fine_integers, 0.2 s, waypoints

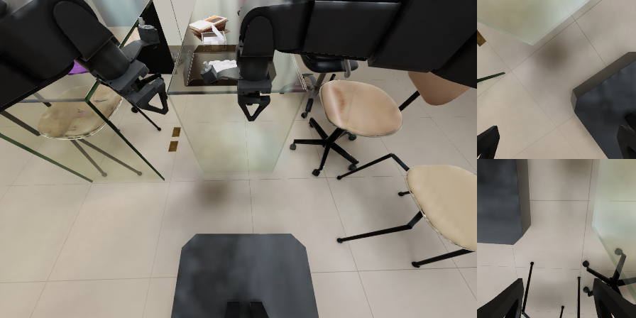R 535 -6 110, -6 0 -100, 100 3 -6, 58. L 527 233 143, 20 -14 -97, -58 -82 0, 99. Base. Camera 222 24 396, 50 0 -86, 0 -100 0
53538,-639,10961,-21539,-22231,656,5769,52737,23315,14326,29020,-9205,3576,9890,0,0,0

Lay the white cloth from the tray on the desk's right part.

53534,-635,10956,-21535,-22219,639,5756,52741,23313,14339,29015,-9212,3588,9875,961,216,0
